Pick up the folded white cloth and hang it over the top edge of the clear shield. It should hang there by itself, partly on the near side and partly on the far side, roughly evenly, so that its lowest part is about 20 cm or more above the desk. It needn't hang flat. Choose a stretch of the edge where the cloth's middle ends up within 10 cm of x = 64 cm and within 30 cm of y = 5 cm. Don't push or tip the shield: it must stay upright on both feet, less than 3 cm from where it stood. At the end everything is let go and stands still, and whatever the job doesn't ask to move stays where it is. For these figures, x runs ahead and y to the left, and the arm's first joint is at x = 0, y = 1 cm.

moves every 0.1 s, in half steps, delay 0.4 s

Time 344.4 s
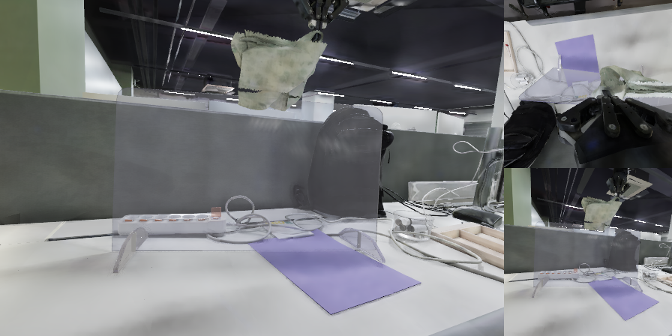C506 R533438393496600501403497476001e574383279

R512498507497510492498
R513494501497510492498
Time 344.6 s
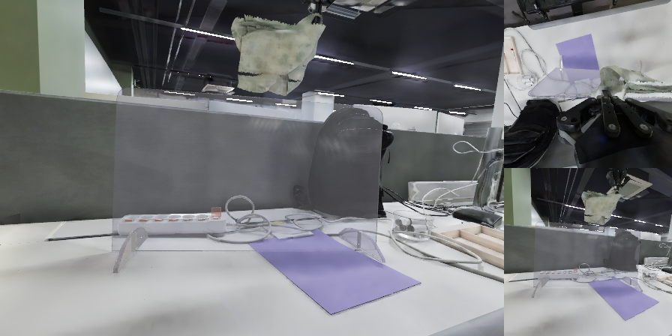C506 R533429395496600501402497482001e573383283

R511492502500508493498
R508494502499506496498
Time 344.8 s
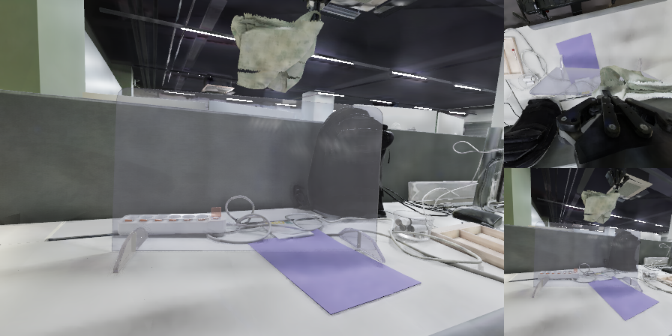C506 R533428397497600501402497483001e572384285

R504498502
R502500499
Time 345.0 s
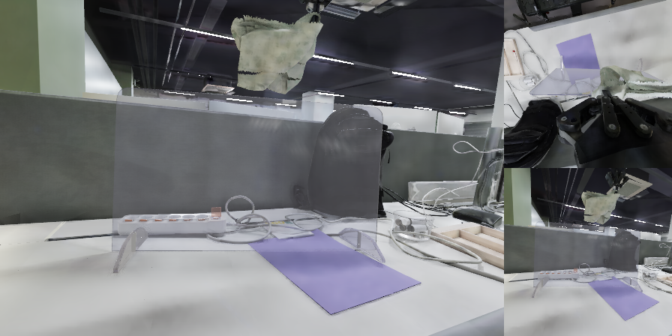C506 R533429397498600500401498484001e571384286

hold
hold
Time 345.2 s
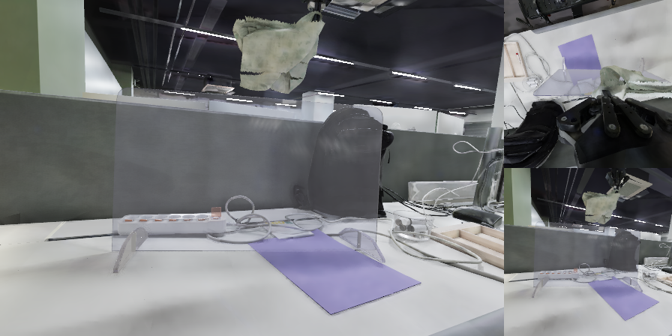C506 R534428398499600500401499487001e571384287

hold
hold
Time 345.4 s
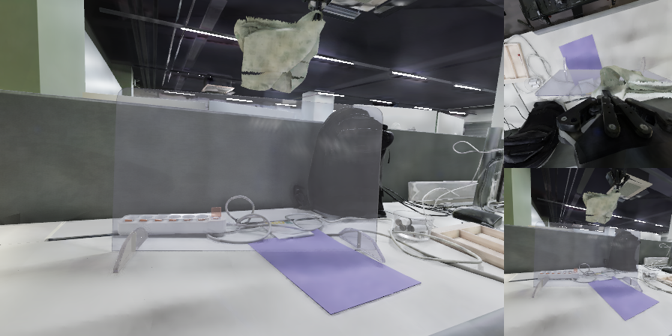C506 R534427398500600500401500488001e571384287

R496500529
R492502559
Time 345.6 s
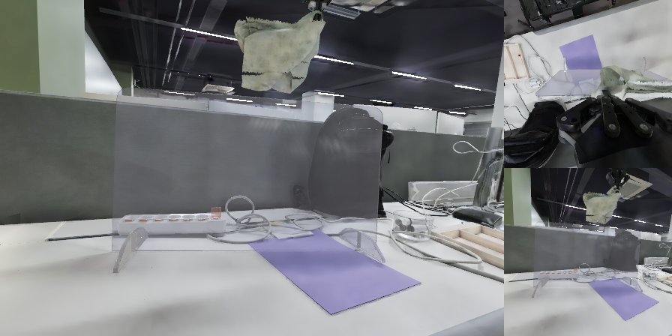C506 R534428398500600499401500488001e571384287

R489502583
R490512599500498500498
R489520607
R491518589
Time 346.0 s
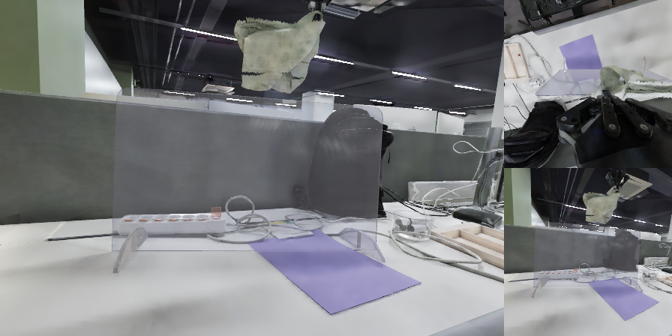C506 R534427399500600500401500488001e571384288

R492540563498494501498
R494560538498494501498
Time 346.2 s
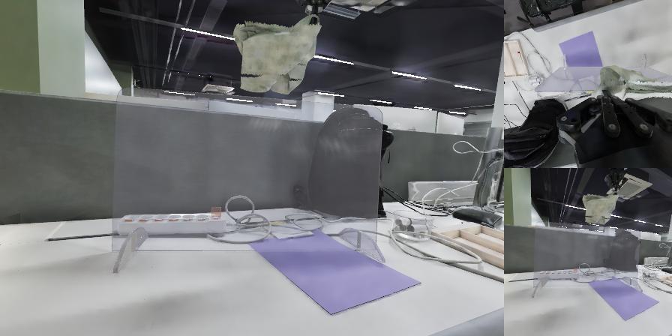C506 R533428404500600500401500489001e569386293

R496570522499494503498
R497580517502494503498
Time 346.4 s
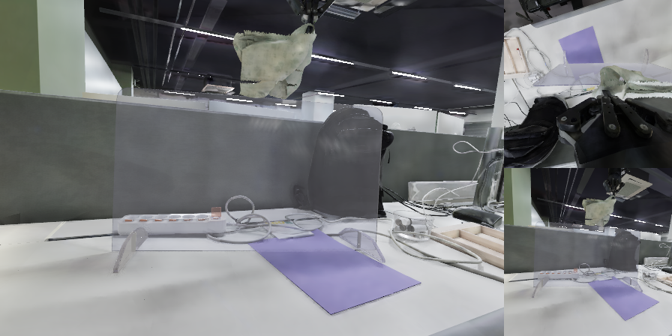C506 R533430411501600500401501489001e567388299

R500590510503494505498
R501592504503494505498
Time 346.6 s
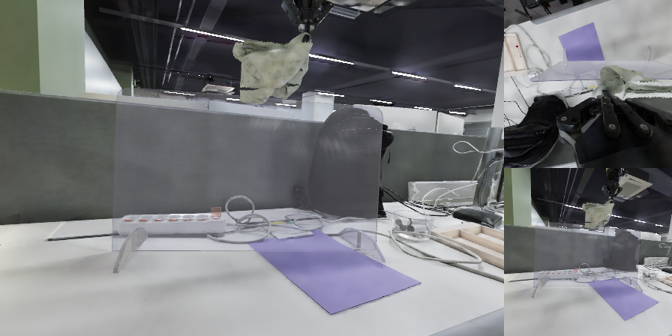C506 R532433415501600499401501489001e565390304

R502572499503494505498
R501560494505494504498
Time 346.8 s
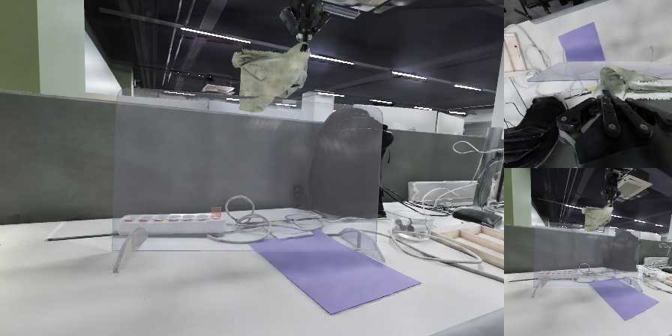C506 R532438417502600498401502489001e565391306

R503550493505494504498
R502544492505494504498
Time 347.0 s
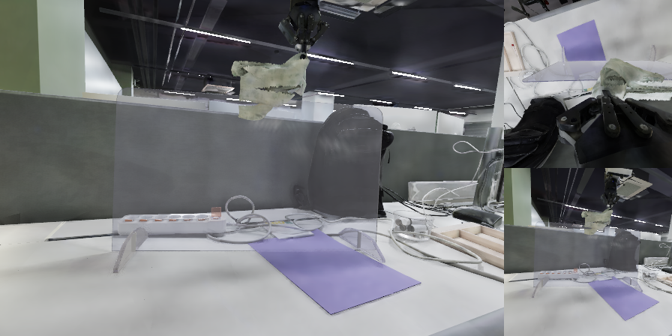C506 R531444418502600498401502489001e565391306

R501552494503494505498
R501558494502494503498
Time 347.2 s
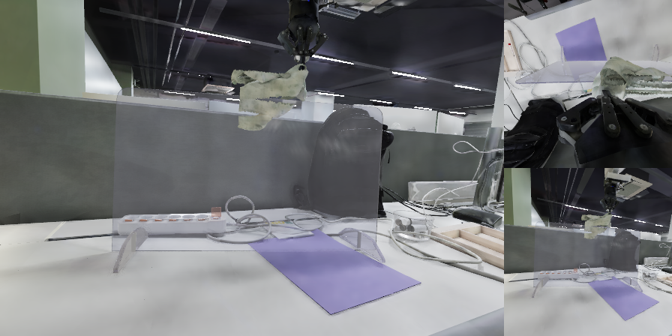C506 R531450419502600498401502489001e565391306

R501564494502494503498
R501570497499494503498
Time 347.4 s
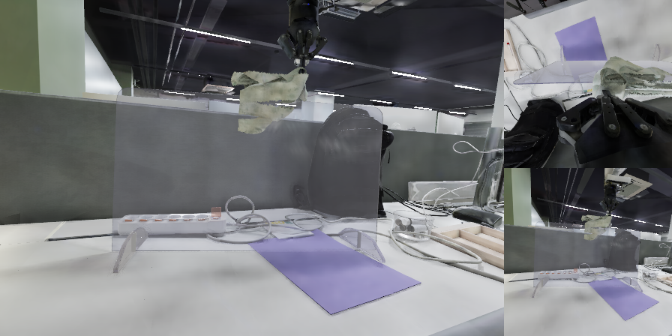C506 R531451419502600498401502489001e565391305

R501576497
R501580497
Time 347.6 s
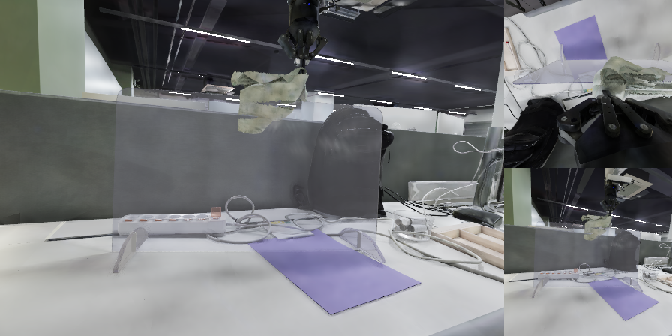C506 R532451419501600499401501489001e565390304

R501584497
R501584497
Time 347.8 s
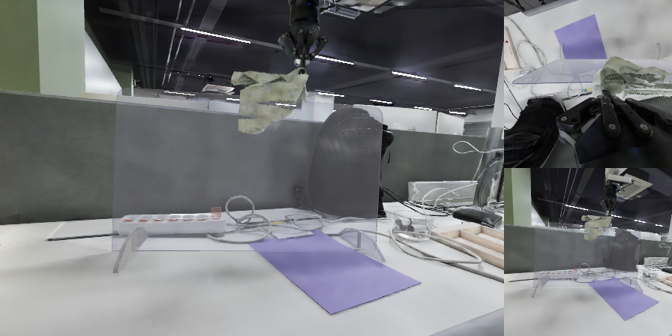C506 R532451419501600500401501489001e566390304

R499584498
R499584498497496502498
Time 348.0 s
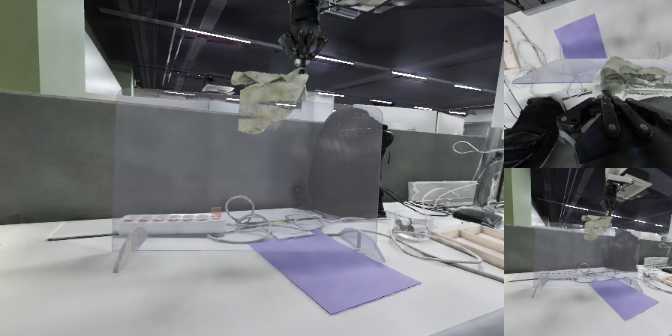C506 R532451419501600501401501489001e566390303

R499584498497496502498
R501584497497496502498
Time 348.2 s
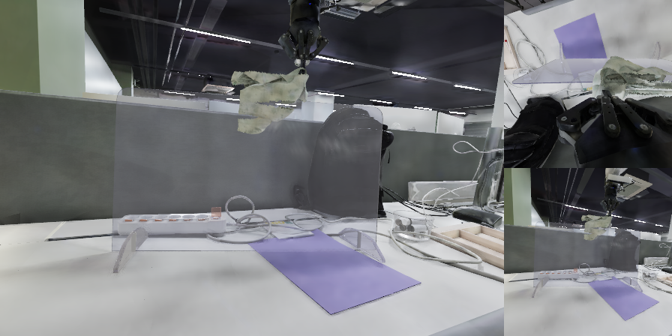C506 R532451419501600501401501489001e566389303

R499584496496496501498
R499584496496494501498
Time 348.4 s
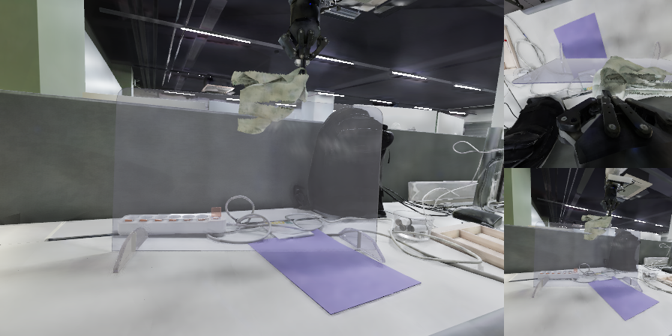C506 R532451419501600501401501489001e566389303

R499584496496494501498
R499584496496494501498
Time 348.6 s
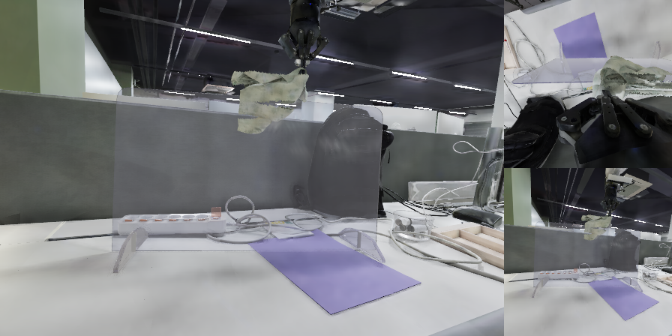C506 R532451419501600502401501489001e566389303

R499584496496494501498
R499584496496496501498
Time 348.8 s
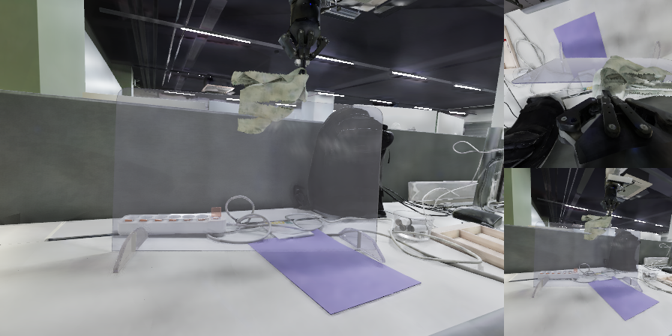C506 R532452419500600502401501489001e566389303

R499584496496496501498
R499584496496496501498
R500500500500500500498
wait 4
R498488511497498499498
R496472522496496501498
R493462539496496501498
R491462550497494502498
R490466553498494501498
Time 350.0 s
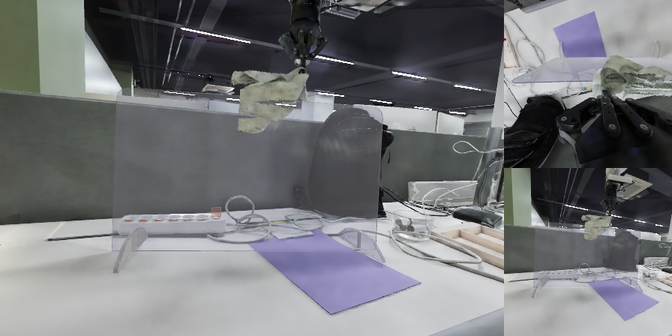C506 R532451419500600502401501489001e566389303

R491478543499494503498
R490468546499494503498
